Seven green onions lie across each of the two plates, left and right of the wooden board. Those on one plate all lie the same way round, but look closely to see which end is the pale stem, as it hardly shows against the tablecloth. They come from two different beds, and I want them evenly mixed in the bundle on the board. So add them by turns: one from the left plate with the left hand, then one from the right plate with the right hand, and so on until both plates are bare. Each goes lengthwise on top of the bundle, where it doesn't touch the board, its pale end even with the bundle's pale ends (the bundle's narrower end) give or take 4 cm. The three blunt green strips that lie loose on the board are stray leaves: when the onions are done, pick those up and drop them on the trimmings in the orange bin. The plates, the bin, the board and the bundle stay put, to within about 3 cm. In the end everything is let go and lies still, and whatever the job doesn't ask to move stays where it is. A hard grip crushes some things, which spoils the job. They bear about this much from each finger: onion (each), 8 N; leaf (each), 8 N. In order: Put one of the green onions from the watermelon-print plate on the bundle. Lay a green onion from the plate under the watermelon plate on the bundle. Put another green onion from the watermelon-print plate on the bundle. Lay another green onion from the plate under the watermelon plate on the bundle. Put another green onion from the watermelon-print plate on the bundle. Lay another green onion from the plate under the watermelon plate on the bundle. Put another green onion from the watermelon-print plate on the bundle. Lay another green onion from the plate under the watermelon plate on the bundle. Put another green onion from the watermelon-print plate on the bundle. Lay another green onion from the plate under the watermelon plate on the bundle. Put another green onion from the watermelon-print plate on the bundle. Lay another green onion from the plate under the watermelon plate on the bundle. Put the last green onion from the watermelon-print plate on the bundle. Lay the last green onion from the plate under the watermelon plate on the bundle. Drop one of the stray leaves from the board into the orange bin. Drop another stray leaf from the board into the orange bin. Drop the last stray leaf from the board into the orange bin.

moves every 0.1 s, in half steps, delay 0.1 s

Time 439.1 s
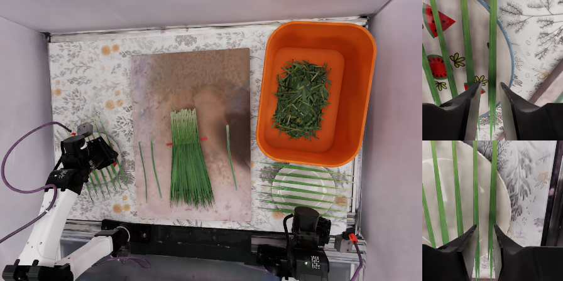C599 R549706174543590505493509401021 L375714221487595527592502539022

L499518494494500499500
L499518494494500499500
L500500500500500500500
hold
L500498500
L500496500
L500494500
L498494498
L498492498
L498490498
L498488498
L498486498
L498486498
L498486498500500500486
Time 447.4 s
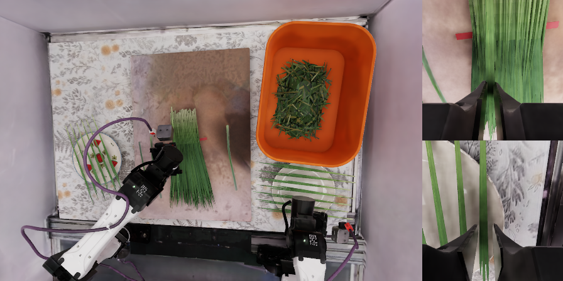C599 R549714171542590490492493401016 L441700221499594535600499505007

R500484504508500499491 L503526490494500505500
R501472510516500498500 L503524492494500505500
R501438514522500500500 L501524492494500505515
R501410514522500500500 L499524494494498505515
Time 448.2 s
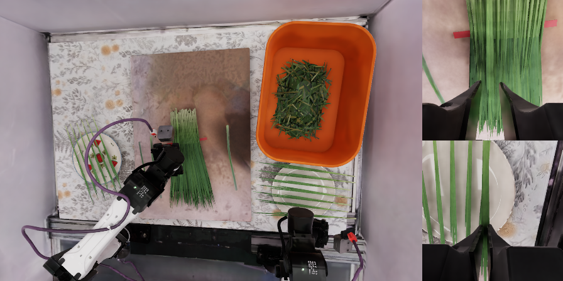C599 R539694177541590512509509401006 L441700220499594534600499505021

R334468512492436499500 L454416500506494497500
R333482518494438497500 L408416501508488497500
R332484530498438498500 L351448492504480500500
R327486537502436500500 L316478492502478504500
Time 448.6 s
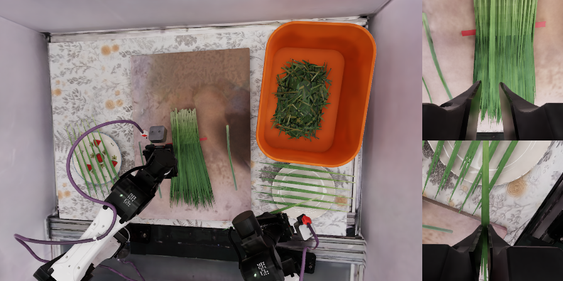C599 R512691179536591522547503412006 L434687222501592540599495510021

R326488553502430502500 L310510486497480506500
R326490567504424504500 L322522487497484506500
R330490595504416504500 L333520494498486504500
R334492611502410504500 L337514500502488502500
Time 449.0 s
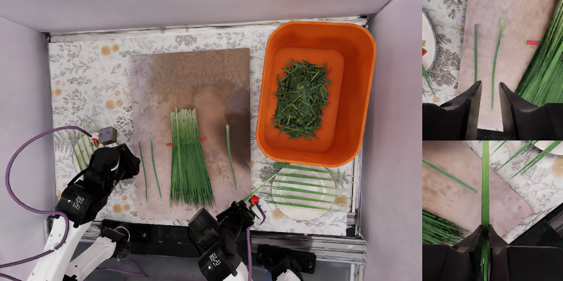C599 R488691187528591531574501433006 L403687221491592537596499527021

R343490626502406504500 L340512505506490501500
R350488635502402504500 L340516507506492501500
R366488636504404504500 L366546507506496501500
R380488634504408502500 L394572506504500502500
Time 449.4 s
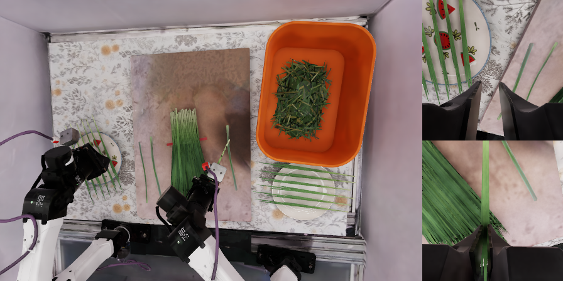C599 R465691205511592538595501470006 L376688220485592536591499540021

R414504611508426501500 L444590505504506500500
R438520584510442501500 L481590512504512500500
R466536543508462499500 L498578518504512498500
R473536529508476501500 L502570518500508498500
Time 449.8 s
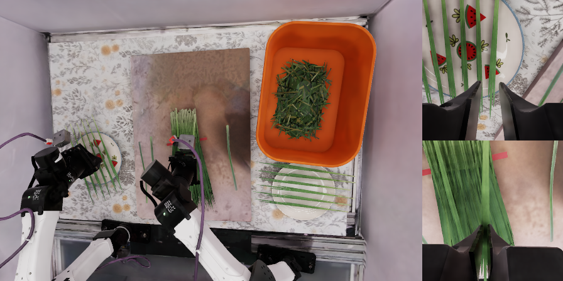C599 R456695218501592540600500499006 L369699219484592535592500540021

R478534522506486501500 L501558512498506498500
R482536518504492500500 L501550506496504498500
R482524518504494502500 L500540502496504498500
R483516516504496504500 L502532500498504498500
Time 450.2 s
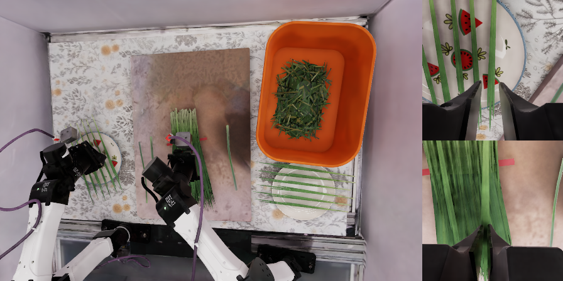C599 R455699219500591540600498503006 L369704220485593534592500540021

R485508515504496504500 L502526500
R485504515504496504500 L502524498
R485504513504496504500 L502524498
R483504514505498506500 L502524496
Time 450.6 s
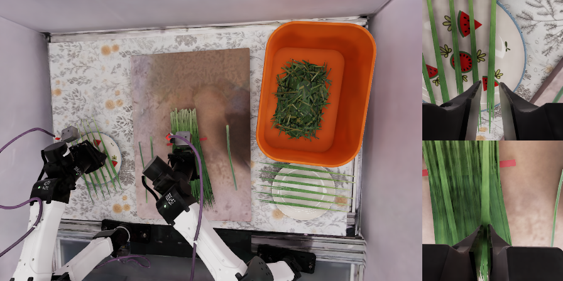C599 R455700219500591541600498504006 L369705221485593534592501539021

R485502513505498506500 L502520496
R487500509 L502514498
R492498505 L500506502
R496498502
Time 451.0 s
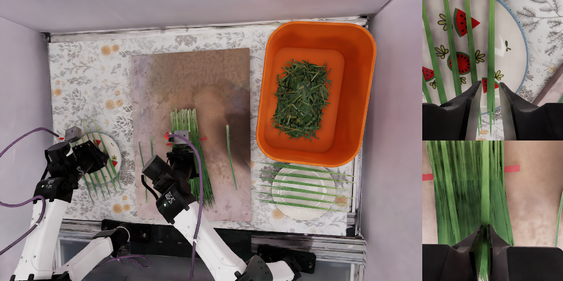C599 R453700221498591542600500504006 L369707220486593534593500538021

hold
hold
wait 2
R502514502498500496500 L501526490488500497500
R502528504495500494500 L502550484480500496500
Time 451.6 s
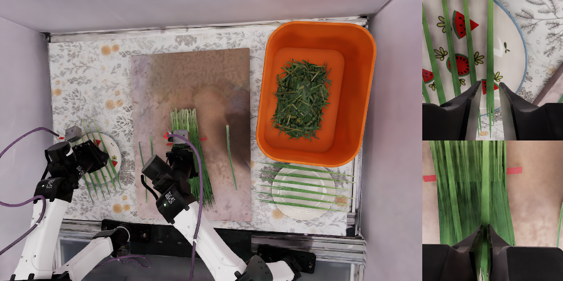C599 R453700221498591542600501505006 L369708220486593534593500537021

R502526504495500494500 L502548484480500496500
R502518504 L503528490488500497500
R501498506500500500515 L502502496498500500486
R499486506502500502515 L500492498500500500486
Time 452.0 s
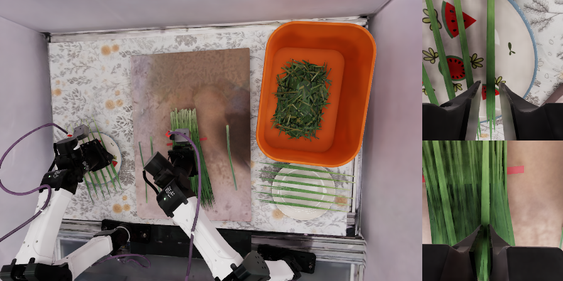C599 R453706220500592539600497505009 L370715218488596525593502537017

R499484506502502502512 L500492498500500500490
R499484506 L498492498
R501486506 L500492498
R504494502 L500492498
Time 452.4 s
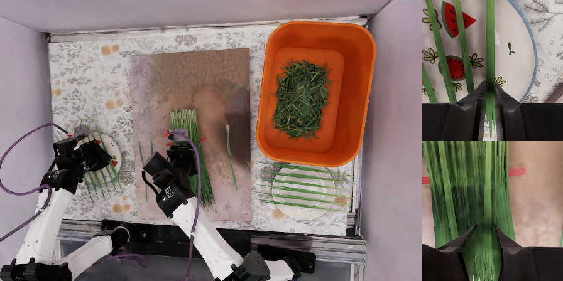C599 R452704221499591541600499505021 L370715218488596525593502537007

R506500499 L500492500
R506484499502502500500 L498478504506500501500
R502468502504500504500 L499462508512500503500
R500436502507500505500 L497430510514500503500
